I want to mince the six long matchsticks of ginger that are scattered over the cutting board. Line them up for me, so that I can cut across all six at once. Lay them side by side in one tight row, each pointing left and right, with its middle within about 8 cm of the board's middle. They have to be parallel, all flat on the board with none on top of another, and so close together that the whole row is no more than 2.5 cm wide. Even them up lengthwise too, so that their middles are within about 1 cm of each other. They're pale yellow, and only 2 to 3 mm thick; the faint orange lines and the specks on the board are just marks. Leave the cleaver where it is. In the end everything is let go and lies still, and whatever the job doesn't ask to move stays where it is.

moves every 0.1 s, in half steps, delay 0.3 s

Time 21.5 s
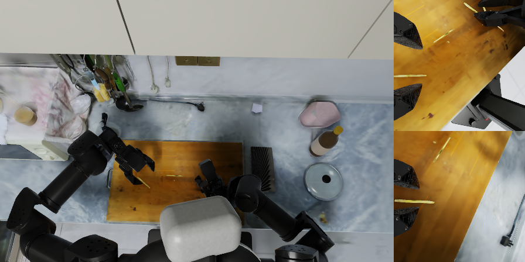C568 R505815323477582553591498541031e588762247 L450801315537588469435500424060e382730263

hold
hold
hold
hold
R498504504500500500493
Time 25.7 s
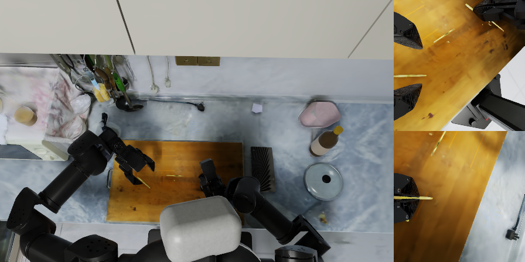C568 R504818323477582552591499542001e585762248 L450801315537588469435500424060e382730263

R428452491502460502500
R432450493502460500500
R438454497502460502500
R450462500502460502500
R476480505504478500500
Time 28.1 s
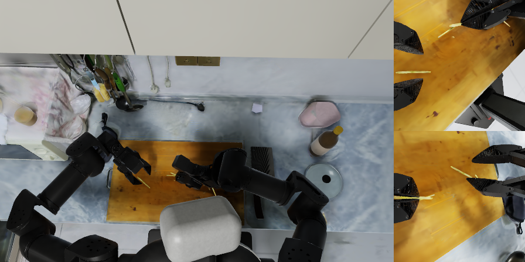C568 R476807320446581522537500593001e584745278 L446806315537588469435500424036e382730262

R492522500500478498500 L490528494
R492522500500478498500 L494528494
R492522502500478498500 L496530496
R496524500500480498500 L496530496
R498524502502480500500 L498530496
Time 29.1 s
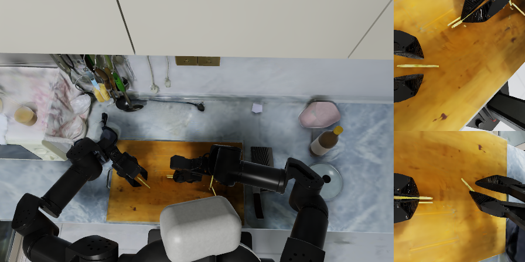C568 R473818320442582504505499600001e582737287 L442818314537588470435501424025e383733261

R500504494500500500509 L502504498498500500476
R500504496500500500507 L504504498500500500483
R502504498 L502504498
R502504498 L502504498
R502504498 L502504498
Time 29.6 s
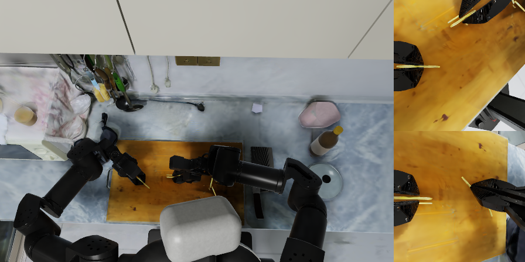C568 R472818320442581504505499600009e581737287 L442819314537588469435500424001e384734262

R502504498 L500504498
R500492498 L500494498
R500482500 L500484498
R516472499500482498517 L516474499500488500500
R532466500502466498517 L530468505500474500500
R552462508506462498530e535454512 L542464502502472498500
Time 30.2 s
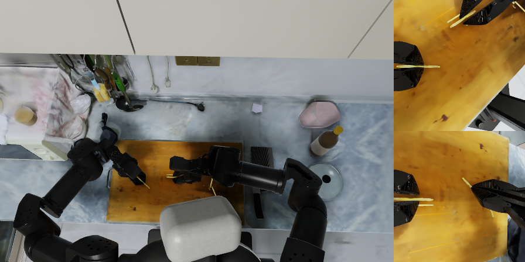C568 R473818319443582503505500600009e583736287 L443819313536588469435500424001e383733261

R560464503506462496522e538456506 L544462502502472500500
R560462499504462496532 L548458502500472500500
R560458499504460496523 L552454502500472498500
R566458503504462496515 L552456502502472498500
R566460503504462496505 L552456504502472500500
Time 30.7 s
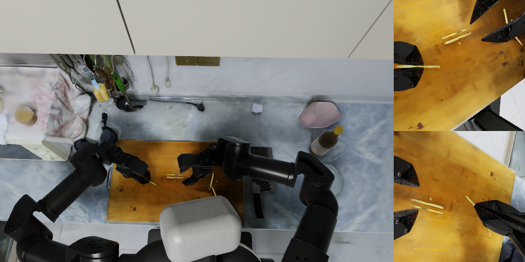C568 R484809317446583485471498596045e589726289 L452811315543588479458499409001e380731258

R560464503504462498500 L550458502502474498500
R556466503504462498500e514482499 L550458504502474498500
R548470504504462496500 L542466502502472498500
R536472504504462498500 L540468502502472498500
R518484507504478498500 L522480499500484498500
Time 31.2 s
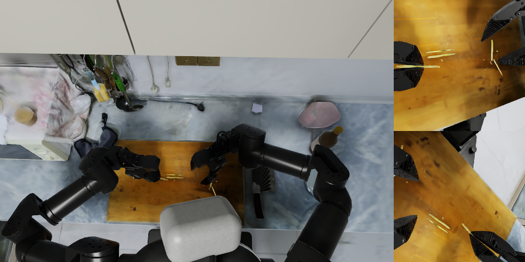C568 R500800316457585469439498579060e594718290 L463802316546588492484499401001e380731257

R506494506 L514488499e508514498
R498498500 L502496502e504510496
R496496500 L504498500
R498496500
hold
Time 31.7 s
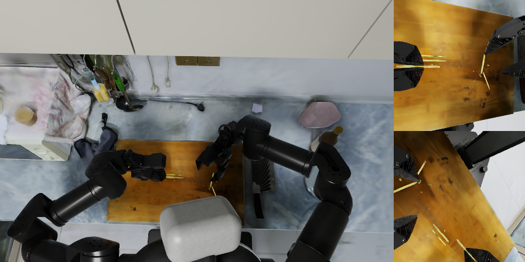C568 R505797316464586464427498568060e594716291 L468798316548588498496500400001e382734257

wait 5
R504508500500494500492 L504508500
R510514500500488500492 L508516500
R514522499500488498484 L510524500
R514524497500488498488 L510524500
R512526495500486498483 L508524500
R512526497500486498488 L508524500
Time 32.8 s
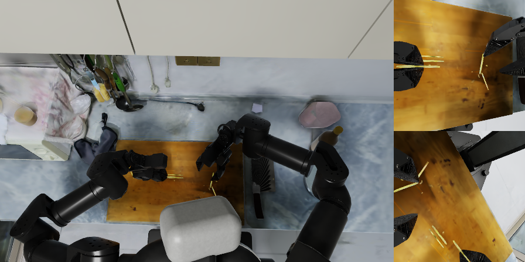C568 R507798316467587462422497562051e593716292 L470800316548588498496500400001e383736257

R512526497500488498483 L508526500
R512526497500488498488 L510526498
R512528495500486498492 L508526498
R512528495500486498500 L508526500
R512528495500488498500 L508526500
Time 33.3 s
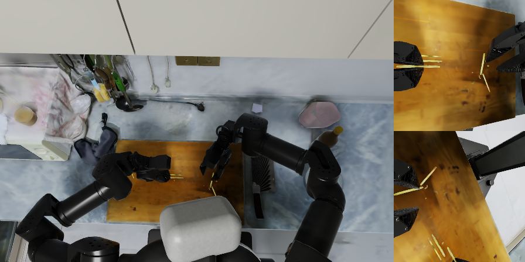C568 R509804316473587459414497552028e589719293 L472805316548588498496500400001e385739258

R510528498500488498500 L508524498
R510528496500486498500 L506524498
R508528496500486498500 L506526498
R508528498500488498500 L506528500
R508530498500488498500 L504528498
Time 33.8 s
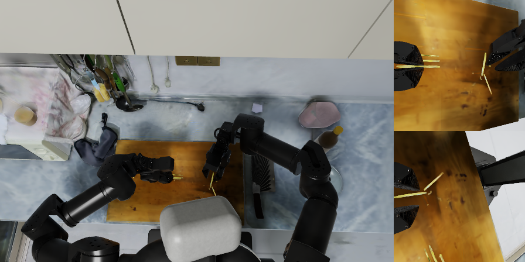C568 R512810315479588457408498540025e584721294 L474810317548588498496500400001e388741258

R508530498500486498500 L502528498
R506530496500486498500 L502528498
R502526498500494498500e480522495 L504524498
R502522498e490520492 L504522498
R500516498 L502518498
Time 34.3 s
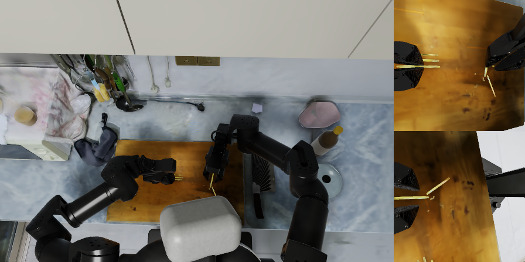C568 R513816315486588455404498528025e578725295 L476816317548588498496500400001e389743258

R500512498 L500514498
R498508498500500500475 L498510500500500502514
R498506498500500500475 L498506500500500502509
R502506498500500500483 L498504500500500500507
R504506498
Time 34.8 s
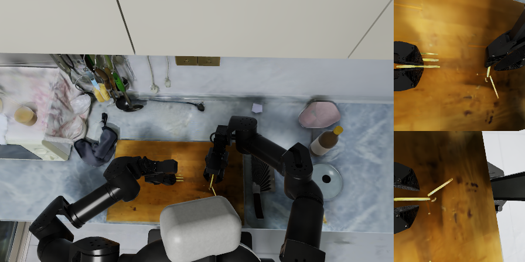C568 R513819315486588455404499527017e575727295 L476819317548588498496500400003e390745258

R504504498
R504504498
R504494498 L498490500
R504484498 L498480500
R484472499500516500500 L478468505500518500517
R462464502500534500500 L456464510500534500517
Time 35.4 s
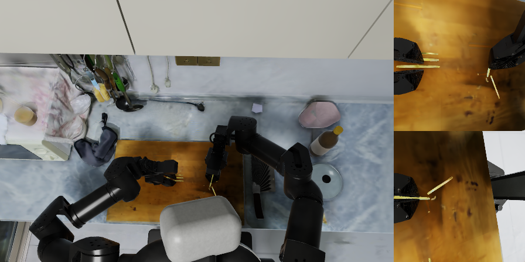C568 R513819314486588455404499527001e577727294 L476819316548588498496500400009e390744258

R450454496500538502500 L431462519502538502530e470460507
R444448495500536504500 L425460516502538502522e474462505
R440444495500536504500 L419456522502536502531
R438444495502536502500e522498491 L417452524502536502522
R438444495502536502500e514504491 L417452526502538500514
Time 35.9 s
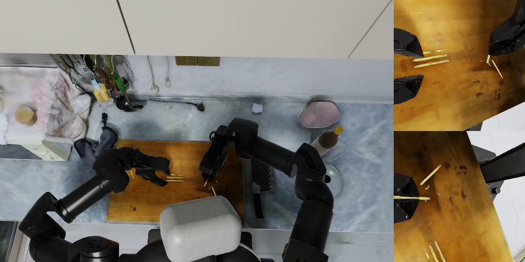C568 R505811314476588460415500553001e584724293 L466810317546588484468500405038e385737260

R436446491500536504500 L417452524502538500505
R441450491500538504500 L423454524502536502500
R444452493500538504500 L429456521502536500500
R454458492500536502500 L445464519500538500500
R458464492500536502500 L451470518500538500500
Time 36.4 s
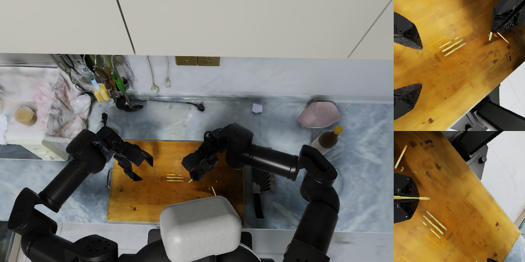C568 R491799314463589472440500580001e587724292 L445798320537588469437499423059e383730265

R472476491500518504500 L478484511502520498500e509486528
R486488493 L494496508e498484510
R498498498 L496502498
hold
hold
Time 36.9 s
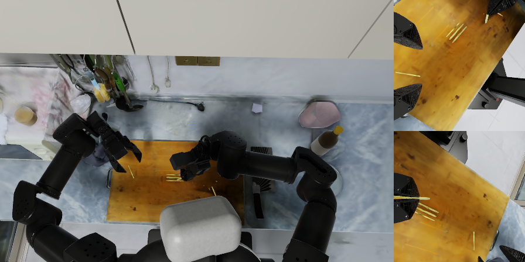C568 R483792314457588482459499591001e586725292 L436792323530588463421501439059e386728271

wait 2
R494508498500506500500 L496508500500504500492
R488518501500512500500 L492516502500506500492
R484522495498512500500 L490522502498506502484
R484522497498512500500 L490524502498504502488e505488516
R484522499500512500500 L492524502500504500483e503482518
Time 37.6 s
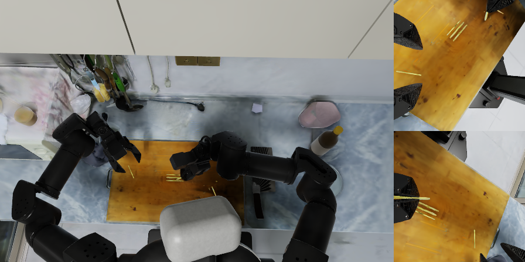C568 R483794314456588484464498593001e585726291 L435793323529588462419501441054e386727272

R486522499500512500500 L484524501500506502488
R486522497498512500500 L486526501498506502483
R484522497498512500500 L492526502498504500488
R486524499500512500500 L492528502500504500492e511492518
R486524499500512500500 L492528502500506502500e509488520
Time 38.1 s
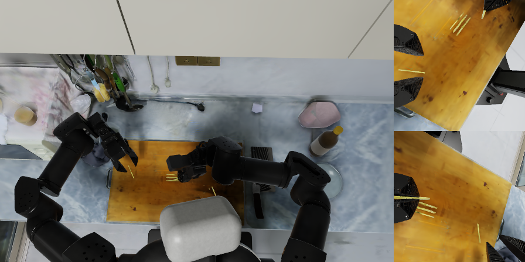C568 R479800314455588489474499597001e582732290 L432799324527588460417500445032e388726275

R488524499498514500500 L488526499498506502500
R486524499498514502500 L492528500500506500500
R488524499500512500500 L492528502
R488526497500512500500 L494528500498504500500
R486524499500512500500 L494530498498506500500e519498521
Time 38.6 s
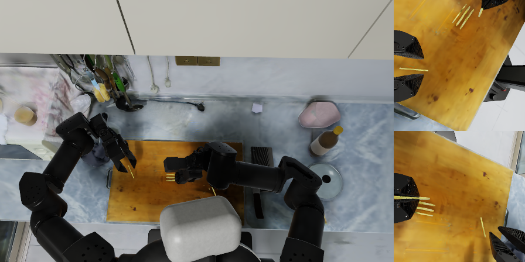C568 R476806315453588494486499599001e578738287 L430806324525588459414501449025e391726279

R490526498498512500500 L494530498498506502500e519494521
R490524500498512500500 L492526500500506504500
R494526500500514500500 L496528500500506502500
R494526500500514500500 L498528500
R496528498500512500500 L498530500498504500500
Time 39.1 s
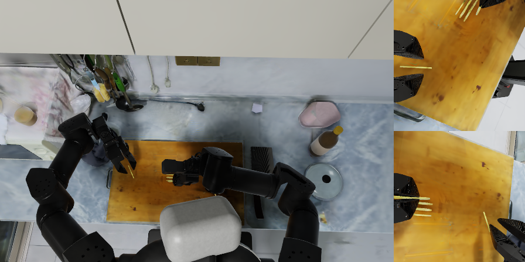C568 R473812314453588499497499600001e575744284 L428812325523588458412500453025e396727283

R494522500500508500500 L498526498
R494518498 L498520500
R496514502 L498514500e510496510
R498512502 L500512498e506494508
R500508500500500500514 L496506498500502502476
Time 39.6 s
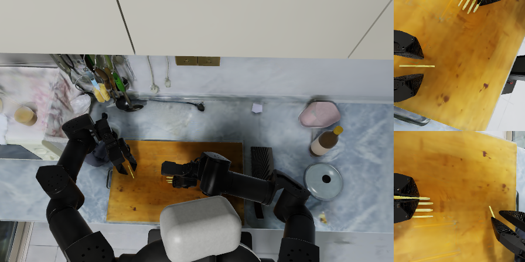C568 R472818314453588503505499600001e573748280 L428818325522588457410500455025e401730286

R500502500500500500509 L500504498500500502476
R500502500500500500506 L500504498500500500484
L502504496
L500504498
L500504498
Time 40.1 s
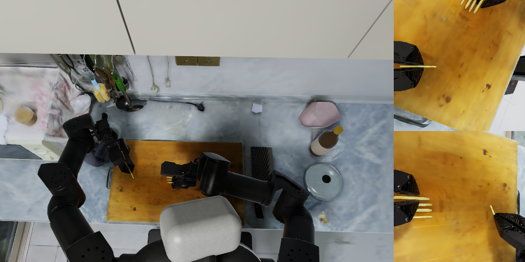C568 R472819314453588503505499600009e572749280 L428819325522588458411501455001e402729288

L500504498
R502492500 L500494498
R502482500 L500484498
R520470495502516502518 L520472489500484500500
R538460492502532504518 L541468484500468500500
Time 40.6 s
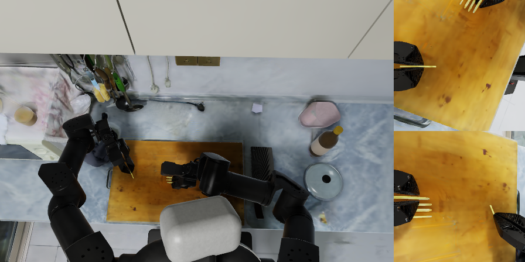C568 R472819314453588503505499600008e573750278 L428819325522588457411500455001e400728286

R551458480500538506531 L557460471500464498500
R553454477502538508522 L563456469500464498500
R559450477502540508532 L569450469502464500500
R561450477500540506522 L570450467502464500500
R581438486502546504515e563490473 L572448467500464498500
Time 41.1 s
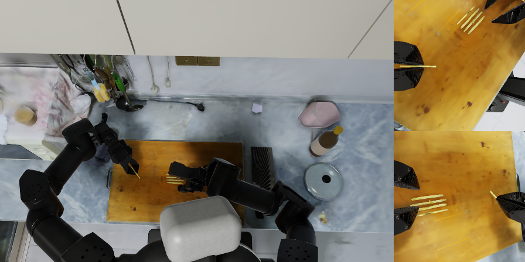C568 R483810313455587518531497595038e577755270 L438811321532588464426499432001e386723275

R597428481504554506505e560502447 L570450467500464498500
R605424479504560506500e563506429 L567454471502464498500
R605424477504562506500e572498424 L563456471502464500500
R599434479502562504500e575490428 L553462475500464500500
R587450478500558504500e569484435 L549466480500464498500
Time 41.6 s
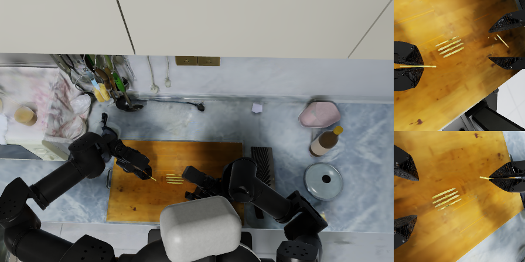C568 R494802309458585531555497584059e586757260 L455800315543588479455500410001e377716265

R545478482500530502500e540490462 L525480489502480500500e498506490
R509494488 L510490494e500508494
R498496498 L504496500
L504498500
L502498502
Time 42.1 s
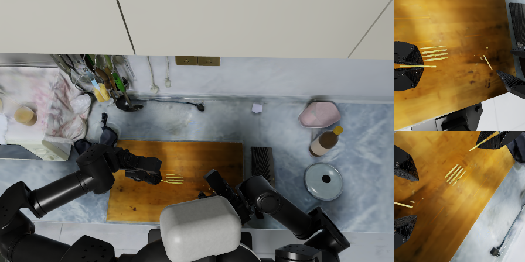C568 R509793305468583545580498560059e597756249 L464794311546588489478500403001e375714262

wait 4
R504508498500504500492 L506508500500498500500
R510516498500508500492 L512516499500496500500
R510522494500508500484 L516522497500496498500
R510522496500508502488e515496477 L516524495498496498500
R508522494498508502483e515494479 L514526495498494500500
R512524493500508500488 L514524495498494500500
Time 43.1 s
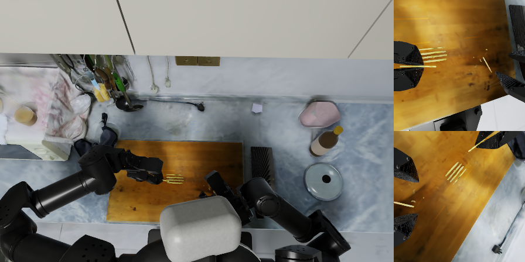C568 R510795305470583547582497557051e598756246 L466796312547588491479501402001e376716263

R508524494500508500483 L514524493498496500500
R508526492498508500488 L514524495500494500500
R506526496500508502492 L512524495
R508528496500508502500 L514524493498496500500
R508528492498508500500 L512526495498494500500
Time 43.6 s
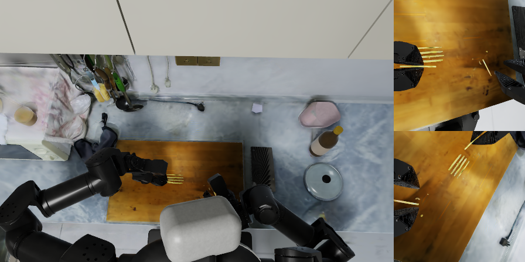C568 R512801305473583550587498550027e600756240 L470802312547588494485501401001e378720264

R506526494498508500500 L512526495
R506528496500508500500 L512526495498496500500
R506528496500508500500 L512526497500494502500
R506530492498508500500 L510526496500494502500
R506530494498508502500 L512526493498496500500
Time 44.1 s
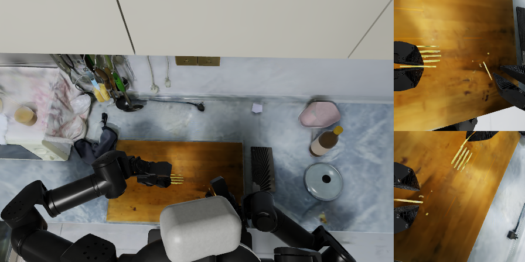C568 R514807305477582552590498543025e600757234 L473807311548588495488500401001e380723265

R504530496500508502500 L508526496498494500500
R506530496500510500500 L506528496498494500500e508522494
R504530494498508500500 L506528496498494500500e508522492
R500528494498508500500 L504526498
R502524496 L504522500
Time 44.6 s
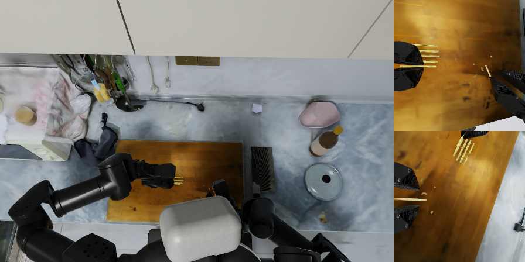C568 R516813304480581555593499536025e600757229 L475814311548588497493500400001e382727266

R502522494 L504518500
R502516498 L504516496
R502514498 L502514498
R500508500500500500475 L500508498500498500514
R500504498500500500475 L500504498500498500509
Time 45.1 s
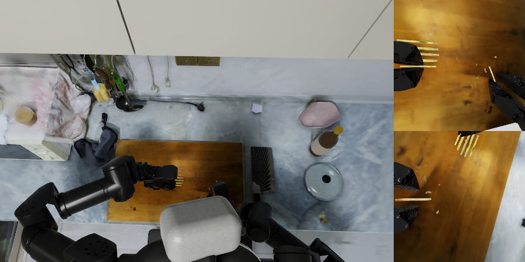C568 R516818303482582555595499532025e599758227 L476818311548588498495500400001e384731266

R500504496498500500483 L500502498500500500507
R500504496
R500504498
R502504498
R502494498 L498490498
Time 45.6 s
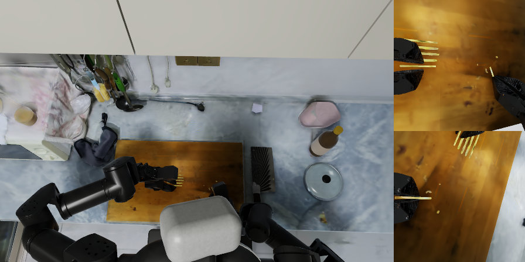C568 R516819304482582555595499532002e599758226 L477819311548588498496500400009e384731265

R500484498e494504494 L498480498
R478472505502482500499e493506518 L480470503500500494528
R452462510502466502499 L460464506502500490528
R437452521504462502499 L434462507502498490540
R427446523504462502499 L430456505500498490535
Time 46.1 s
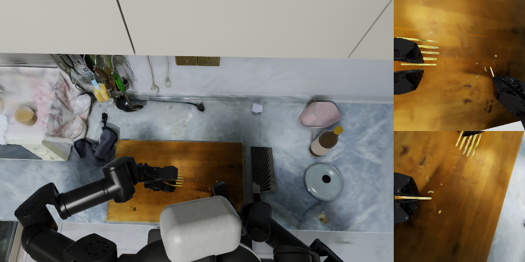C568 R515817302480583552593499538002e597758229 L476816310550587497495500400015e382728263

R425446524502462502499 L424456508500498492540
R425444526504462502499 L422456510500498490540
R427446525504460502499 L424458508500498490529
R429450521502460502499 L426460508500498492515
R441456521504462502499e487456605 L438466507500498492505
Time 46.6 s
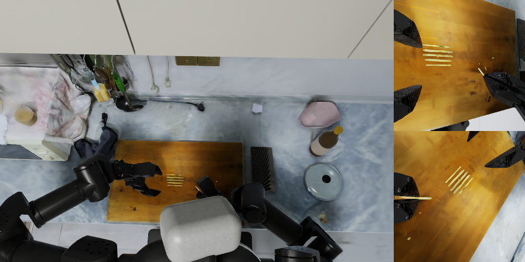C568 R498806305462583542574500567002e592759247 L460805311559581497495500400077e373715254

R449462516504460502499e501442602 L446472507502498490500
R481480515504476498499 L468486504
R497490514504496498499 L484500501
hold
R498498500
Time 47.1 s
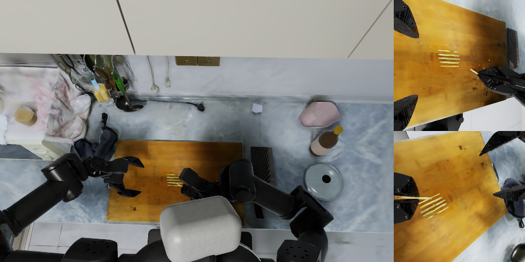C568 R484798308450582528549500587002e587753267 L447797312565576498496501400093e369705247

hold
hold
hold
hold
R486516503500486500499
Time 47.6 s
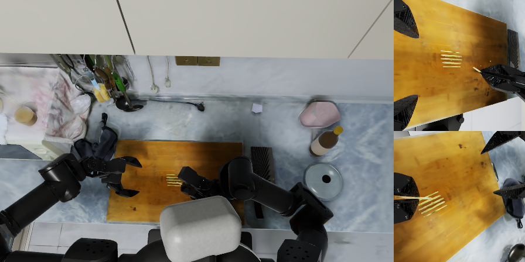C568 R484798308450582528549500587002e587751270 L447797312565576498496501400093e369705247

R474534503500472500499
R476542505502470498499
R478546505502470496499
R480548503502468498499e498460542
R480550505502468498499
R490554504500470496499
R490554502500470496499
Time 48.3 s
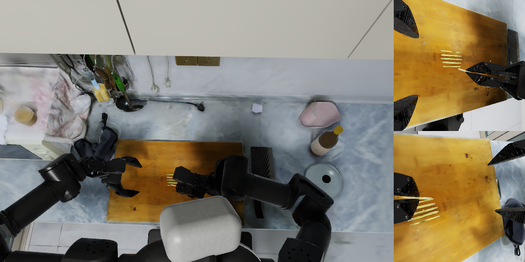C568 R476807308443581514524500597002e587745277 L447797312565576498496501400093e369705247

R496540504502482496499
R500526504
R498514502
R498510500
R500506498500500500514
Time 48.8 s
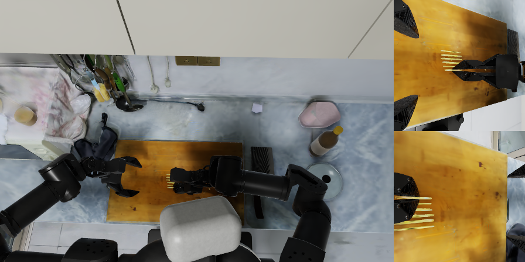C568 R473818309443582504505499600002e585740283 L447797312565576498496501400093e369705247

R500504498498500500508
R500502500498500500506
hold
hold
hold
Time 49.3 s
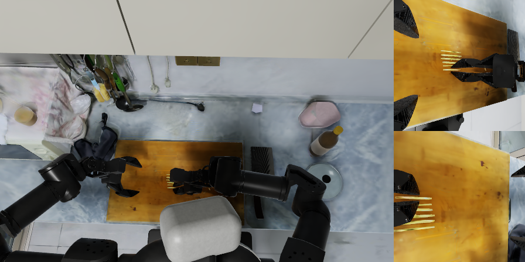C568 R473819309443582503505499600009e585740283 L447797312565576498496501400093e369705247

R500490500
R500480500
R498480510502500502520
R499488520502500502520
R501500524502500500540
R497504528502500500531
